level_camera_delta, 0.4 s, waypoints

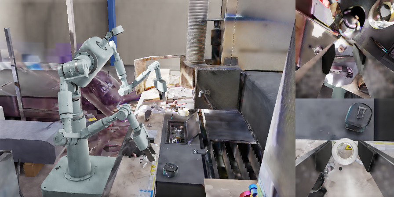R 23 788 1242, 44 90 -4, -8 0 -100, 55. L 126 760 2074, 19 98 9, 44 0 -90, 40. Camera 844, 0 34 94, 100 0 0

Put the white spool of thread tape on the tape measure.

R583461463499500496489 L500500500500500500499
